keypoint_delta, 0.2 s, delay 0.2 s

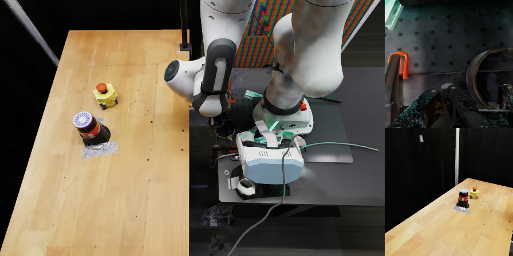R 120 848 473, 53 85 1, -7 6 -100, 41. Camera 865, 0 89 45, 100 0 0

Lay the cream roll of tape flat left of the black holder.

R505500499495503461501498542
